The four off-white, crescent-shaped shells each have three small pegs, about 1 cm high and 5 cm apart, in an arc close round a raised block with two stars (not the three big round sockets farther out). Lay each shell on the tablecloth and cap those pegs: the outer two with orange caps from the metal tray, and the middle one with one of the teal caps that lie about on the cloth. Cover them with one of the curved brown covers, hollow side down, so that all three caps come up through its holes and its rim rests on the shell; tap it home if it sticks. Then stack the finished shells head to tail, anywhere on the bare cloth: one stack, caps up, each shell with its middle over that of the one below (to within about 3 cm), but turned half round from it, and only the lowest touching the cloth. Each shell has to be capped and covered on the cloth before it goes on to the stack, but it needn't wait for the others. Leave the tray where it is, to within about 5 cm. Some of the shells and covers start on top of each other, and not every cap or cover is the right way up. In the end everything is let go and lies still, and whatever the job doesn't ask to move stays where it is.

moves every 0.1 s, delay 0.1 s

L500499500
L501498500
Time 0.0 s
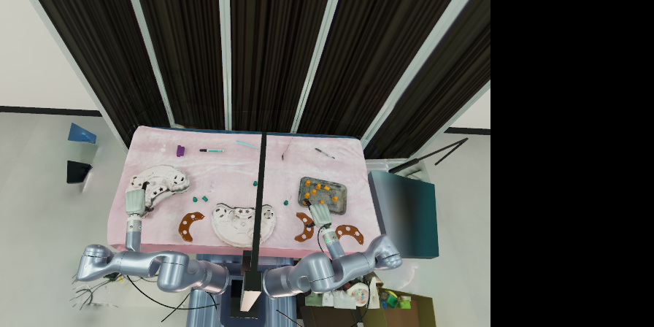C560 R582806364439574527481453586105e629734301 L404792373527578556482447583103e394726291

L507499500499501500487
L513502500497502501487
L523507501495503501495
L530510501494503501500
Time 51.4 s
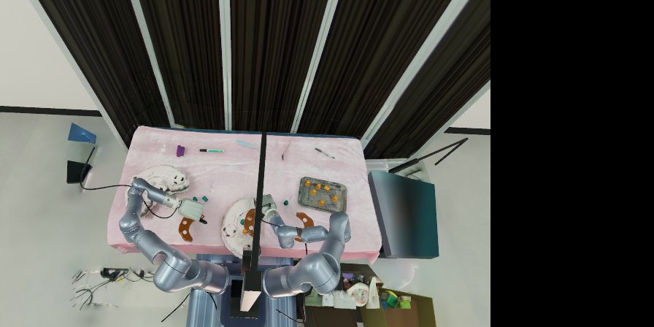C560 R527824371457589485467500594037e601755328 L453817357500600499594500467099e410743322

R483500503500495499490
R486501502500496500490
R488501502500497501490
R492501502
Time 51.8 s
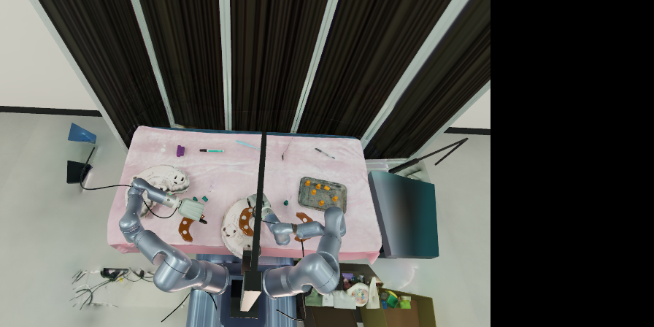C560 R520824372459589483461500592037e597753332 L453817357500600499594500467099e410743322

R496503501
R498505500
R498506500
R499507500500499500490
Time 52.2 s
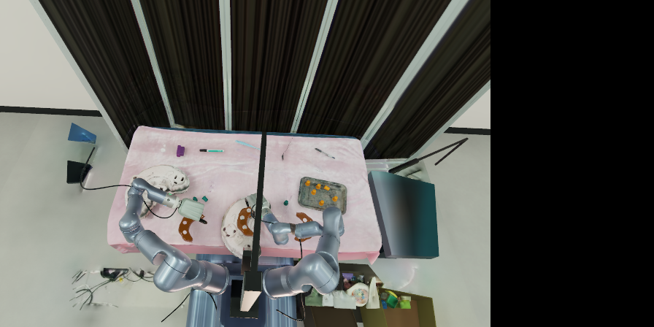C560 R519825373459589482460500592037e595754332 L453817357500600499594500467099e410743322

R500507500
R500504500
hold
hold
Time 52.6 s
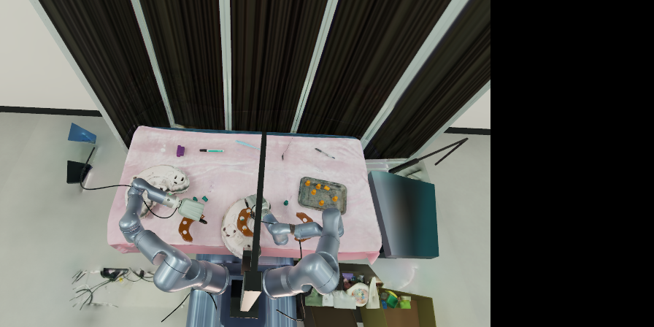C560 R518827372459589482459500591037e595755332 L453817357500600499594500467099e410743322

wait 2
R502502499
R503505498500502501490
R502508498
R501508499
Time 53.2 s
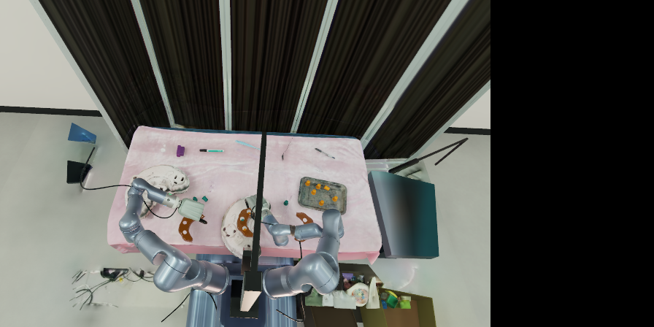C560 R519828372458589483460499592037e596756331 L453817357500600499594500467099e410743322

R500505500
R500505499
R500507500
R501507499
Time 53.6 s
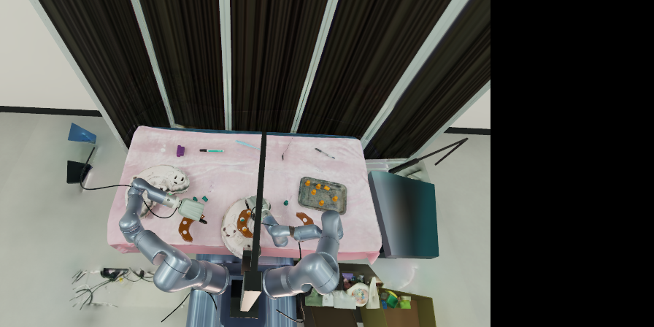C560 R519831372458589483461499592037e595757330 L453817357500600499594500467099e410743322

R502505499
R502505499
R502503500500500499520
R501501499500500500520
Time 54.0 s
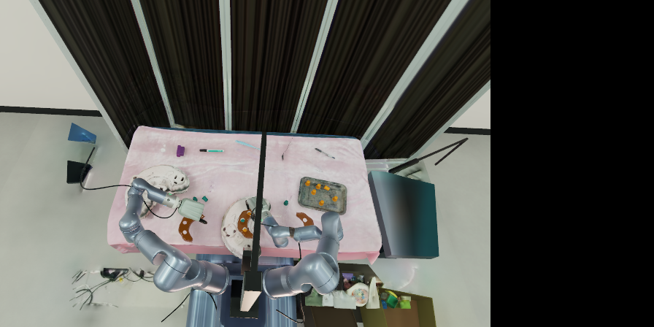C560 R519833372458589483461499592038e595758329 L453817357500600499594500467099e410743322

R500500499500500500509
hold
hold
hold
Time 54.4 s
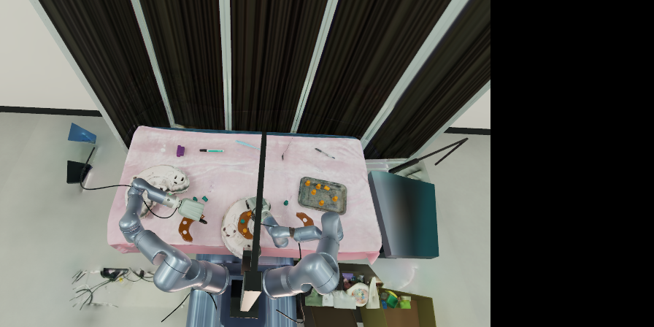C560 R520833372458589483461499592046e596758329 L453817357500600499594500467099e410743322

R501492500
R502484500
R509485506500502501483
R516492509500504501483
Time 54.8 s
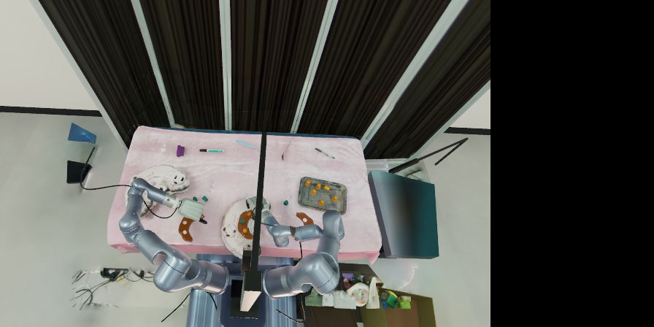C560 R520829372458589482461500592044e597756330 L453817357500600499594500467099e410743322

R526498512500507501493
R530500513500507502500
R533500515500507502500
R533500515501508502500
